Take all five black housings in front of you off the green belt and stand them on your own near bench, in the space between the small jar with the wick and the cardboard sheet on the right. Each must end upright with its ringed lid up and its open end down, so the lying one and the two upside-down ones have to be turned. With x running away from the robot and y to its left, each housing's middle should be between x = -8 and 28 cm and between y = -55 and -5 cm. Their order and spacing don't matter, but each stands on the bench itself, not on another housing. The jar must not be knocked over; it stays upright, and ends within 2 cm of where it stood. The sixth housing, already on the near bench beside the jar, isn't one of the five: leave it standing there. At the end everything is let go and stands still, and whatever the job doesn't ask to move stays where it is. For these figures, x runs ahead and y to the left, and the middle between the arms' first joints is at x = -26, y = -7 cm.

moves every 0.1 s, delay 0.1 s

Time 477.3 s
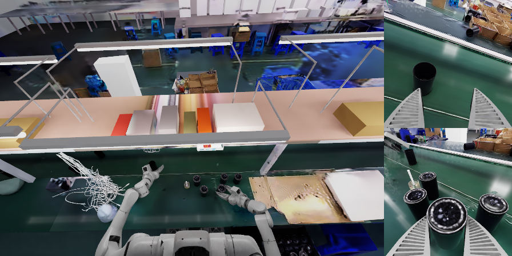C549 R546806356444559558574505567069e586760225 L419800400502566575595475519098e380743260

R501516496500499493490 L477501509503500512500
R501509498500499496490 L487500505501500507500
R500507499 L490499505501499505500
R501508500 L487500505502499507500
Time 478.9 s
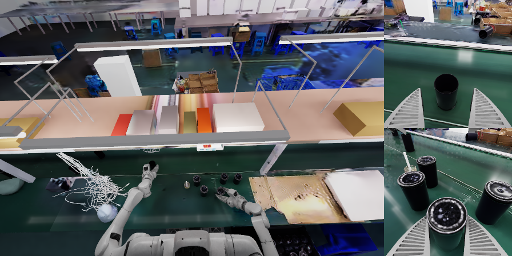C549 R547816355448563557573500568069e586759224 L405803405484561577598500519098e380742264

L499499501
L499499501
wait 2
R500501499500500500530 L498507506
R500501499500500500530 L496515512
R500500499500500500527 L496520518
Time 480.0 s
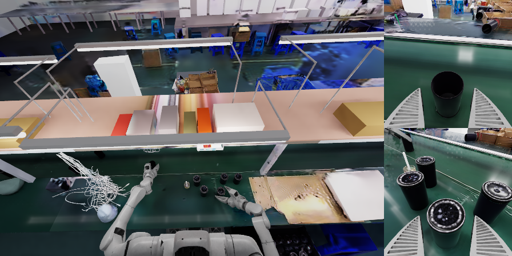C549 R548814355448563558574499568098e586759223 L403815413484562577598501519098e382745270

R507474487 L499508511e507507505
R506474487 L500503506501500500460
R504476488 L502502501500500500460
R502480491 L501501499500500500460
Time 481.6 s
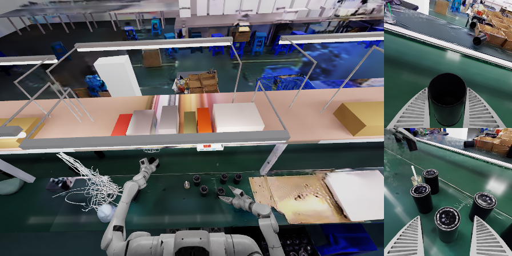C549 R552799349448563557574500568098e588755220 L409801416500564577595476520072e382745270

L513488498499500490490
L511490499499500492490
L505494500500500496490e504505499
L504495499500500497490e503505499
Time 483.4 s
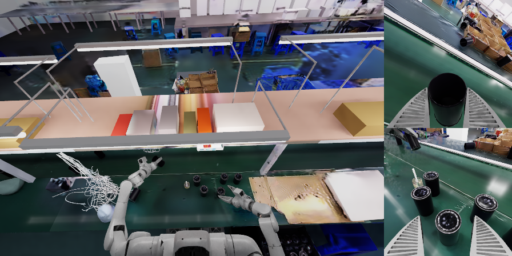C549 R550798351445561557573502568098e588757222 L420792414518563576585451520072e384748269

R480490521500501514500 L531495495499500482490
R480489523501501514500 L533494495498499481490
R480488524501501514500 L533494495498499480490
R479488524500501514500 L531495495498499480490
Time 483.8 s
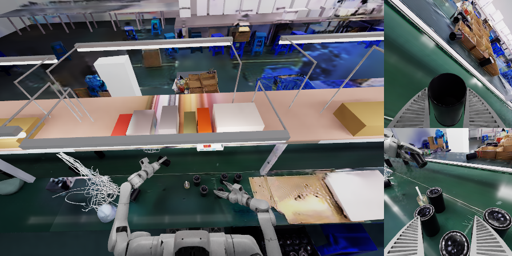C549 R542793358435550557572517567098e585763230 L433789412534558575570432521072e388752268

R479488525500501514500 L532494495498499480490
R479488524501501515500 L532494495499499481490
R480488524501501515500 L532494495499499480490
R479487524501501515500 L532494495498499480490
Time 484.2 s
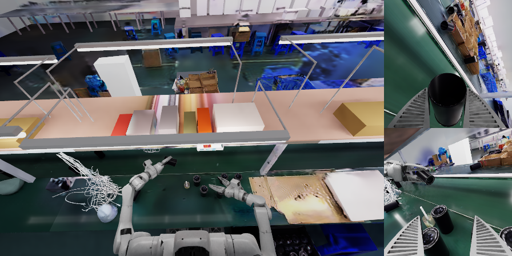C549 R532788368425534557567534567098e578769240 L449786410550546574545414523072e394758266

R479487524501501514500 L532494496498499480490
R479487524500501514500 L533494495498500480490
R478487525500501515500 L533494494498500480490
R478488524501501515500 L533494495498499480490
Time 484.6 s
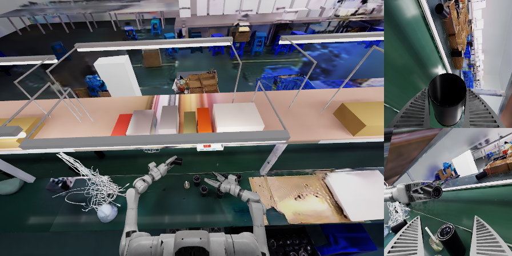C549 R522783377421518558559547566098e571773249 L462782408561531573520405524072e401764264

R479488524501501515500 L533494495498499480490
R478488524501500515500 L533494495498499480490
R478488524501500515500 L533494495497499480490
R478488523501501515500 L533494494497500480490
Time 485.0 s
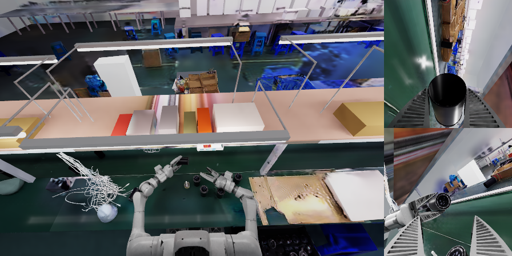C549 R514779386419501558548559566098e562776257 L476779407567515573493404526072e409769261

R477488523500501515500 L532494495498500480490
R475489522500501514500 L528495495498499483490
R475490522501501514500 L526495495499500485490
R477492520501500508500 L518497497499500489490
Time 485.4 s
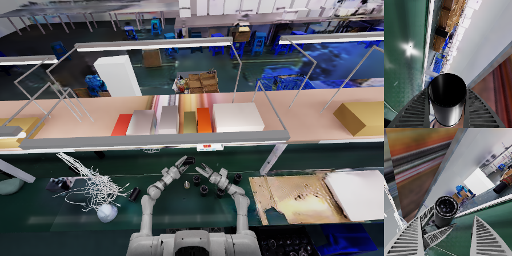C549 R504775394421485559536567565098e553776264 L487776405568499573469409528072e417772260

R480494517 L511498498499500493490
R484496514 L508497498500500495490
R490500508 L505499498500500497490
R492500507 L503500499
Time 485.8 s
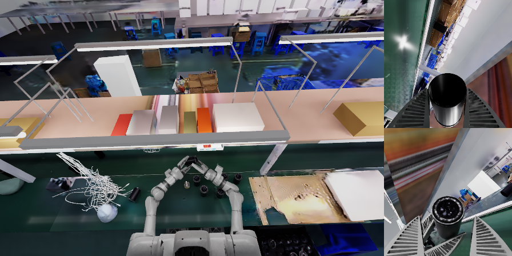C549 R498772399421482559533568566098e549775269 L490776405568495573463411528072e420773260

R491501508 L501499499
R491500508
R493501506
R494502505
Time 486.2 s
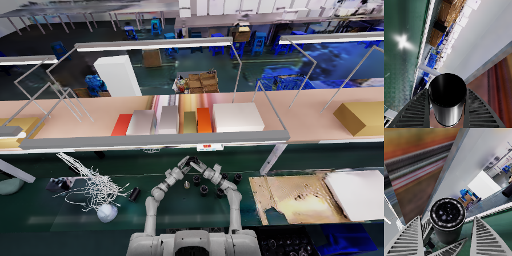C549 R495772401421482559533568565098e547775271 L490776405568495573463411528072e420773260

R494502505
R494501504
R495501504
R495502504
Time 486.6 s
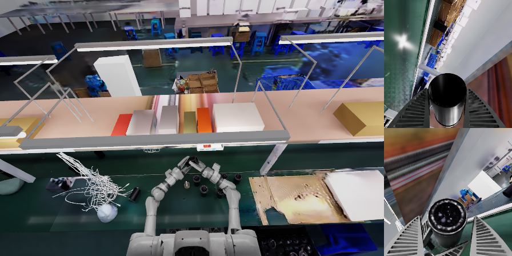C549 R493771402421482559533568565098e546775272 L491776404568495573463412528072e420773260

R496503503500501500460
R498503502500501500460
R498503501499500499460
R498504500499500499460
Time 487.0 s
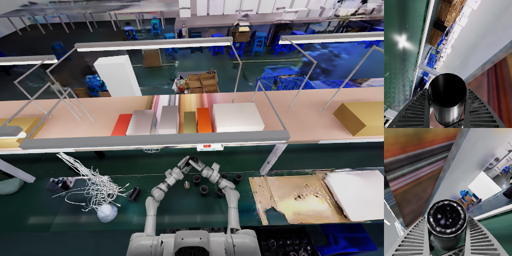C549 R493771403421482559533568565072e546775272 L491776404568495573463412528072e420773260

R498504500499500499460
R498504500499500499460
R498503500
R499503500
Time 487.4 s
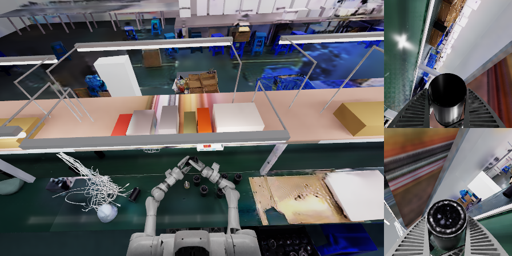C549 R492771403421482559534568565072e546775272 L490776405568495573462412528072e420773260

R499503500
R499503500
R499503500
R499503500
R499503500
R499503500
R499503500 L501501499500500500528
R499503500 L500501499500500500528
R499503500 L494501493500500500525
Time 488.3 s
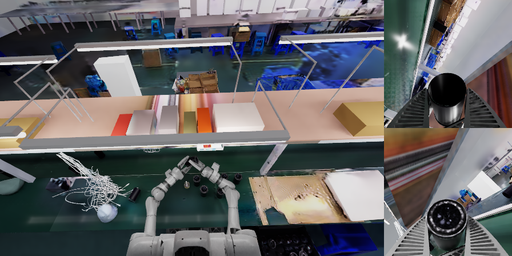C549 R492772403421483559534568565072e546775272 L491776404568495573462412528084e420773259

L488501487500500500505
R508496499 L480503481
R517492498 L477505476
R527487498501500498490 L476504476
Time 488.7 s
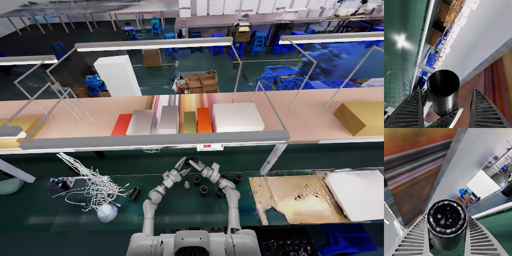C549 R494772403421484559534568565072e547775272 L485775399567493574462412527097e418773255

R530487496501499495490 L476501478
R530494493501497489490 L475493484
R528501489502496484490 L475486489
R526509487502496482490 L476482494
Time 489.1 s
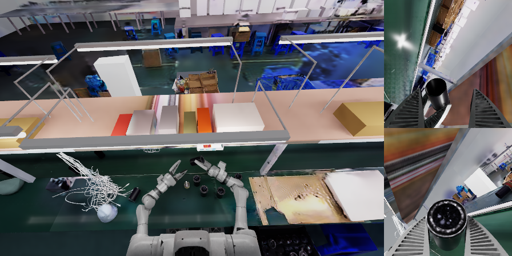C549 R505769402418492557540563566072e556775273 L476772391568493573461412528098e413770247

R524515486502496481490 L476481497
R523521484502496481490 L476480498
R521523483502496481490 L476480498
R519525483501496481490 L480486498
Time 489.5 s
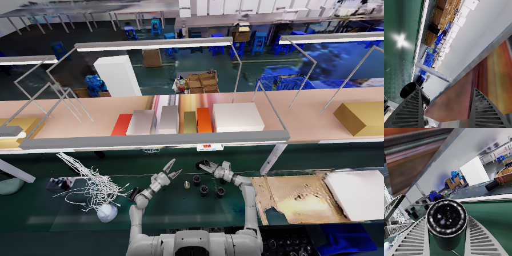C549 R516777396416515553553546571072e571773272 L465761389568493573462412528098e407767245

R516526483501495481490 L485491498
R514527483501495481490 L491497499
R514528483501495482490 L496501501
R513529484501495482490 L497502501
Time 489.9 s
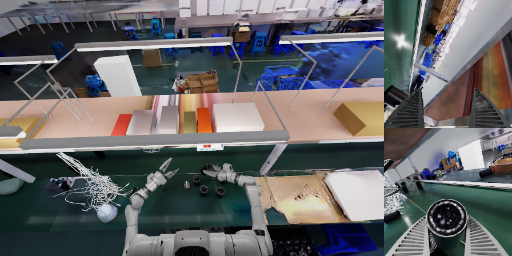C549 R521787391420534549559532574072e581771269 L462758388568494573462412528098e404765244

R512529485501496481490 L497502501
R510529487502496481490 L497502501
R509530487501495482490 L497502501
R508530490501495482490 L498502501
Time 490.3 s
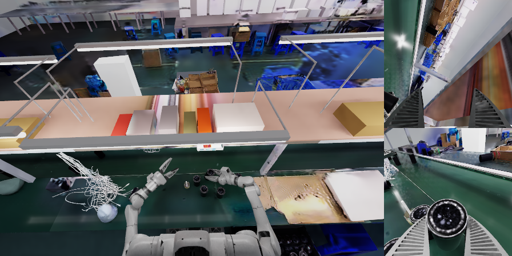C549 R526800385429554545560514579072e588768266 L462758388568494573462412528098e404765244

R507531493502496481490
R504525496501498488490
R502519500501499495490
R501515501 Le505503500
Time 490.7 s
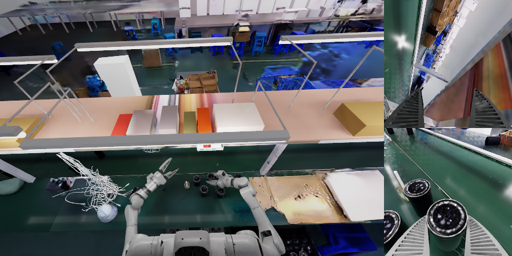C549 R528813382439567543558500581072e592766265 L461759388568494573462412528098e404765244

R500511501 Le505503501
R500508500 L501498500
R500505500 L502499499
R500502499500500500527
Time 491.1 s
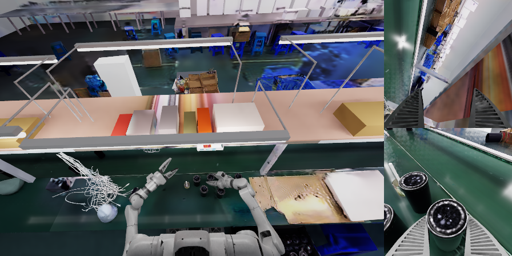C549 R528817383440567543558500582072e592766265 L461759389568495574462412528098e405766244

R500501499500500500527
R500500499500500500525
R500500499500500500505
R503492498
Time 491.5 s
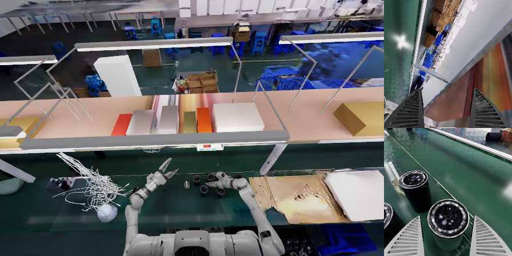C549 R528817382440567543558500582098e592766265 L461759388568494573462412528098e405766244

R505484496
R507478492
R507477490
R505485492
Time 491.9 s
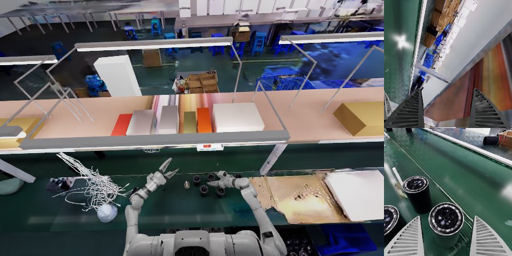C549 R531810382440567544558499581098e594765264 L461759388568494573462412528098e405766244

R503488493
R503487494
R502487495
R501490495 Le505503501
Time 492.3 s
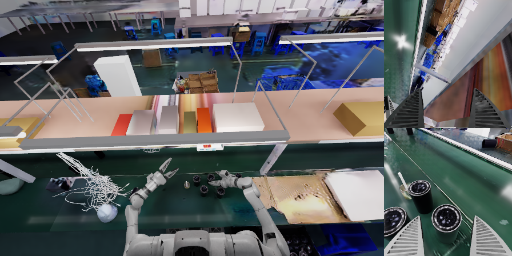C549 R533805380440567544558499581098e596763264 L461759388568494573462412528098e406766244

R501493496 Le505503501
R500494497
R499494497
R499493498
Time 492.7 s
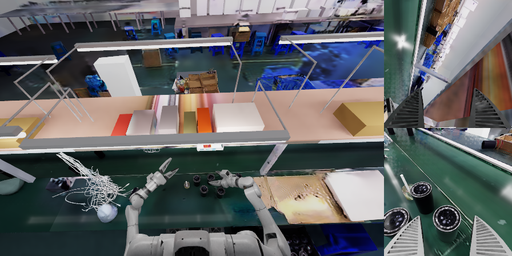C549 R534802379440567544558499581098e597762264 L461759388568494573462412528098e406767244

R500493498
R500493498
R499493499
R498496499
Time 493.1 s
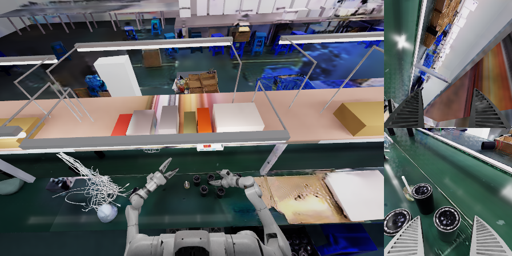C549 R535800379440567543558499581098e597762264 L462759388568494573462412528098e407767244

R499497499
R499497499
R498497499
R498498499
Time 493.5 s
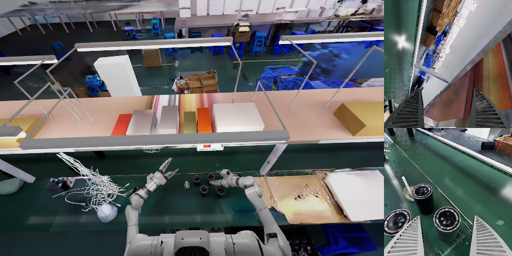C549 R535799379440567543558499581098e598762264 L461759388568494573462412528098e407767244

hold
hold
hold
hold
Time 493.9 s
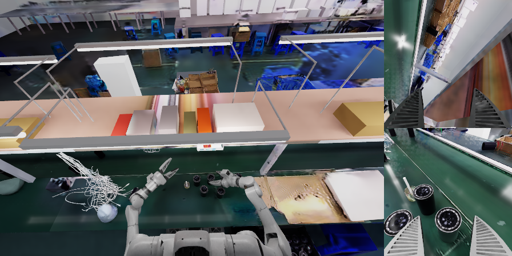C549 R534799378440567543558500581098e598762264 L461759388568494573462412528098e407767244

hold
hold
hold
hold
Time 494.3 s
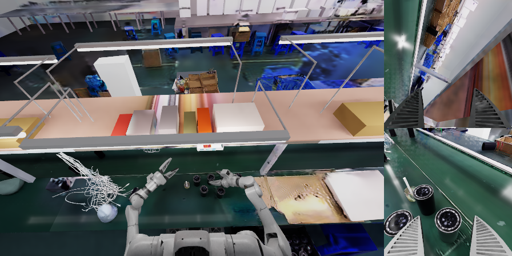C549 R534799378440567543558500581098e598762265 L461759388568494573462412528098e407767244

hold
hold
hold
hold
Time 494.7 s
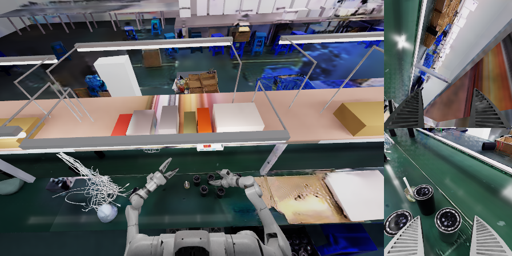C549 R534799378440567543558500581098e598762265 L461759388568494573462412528098e407767244

done
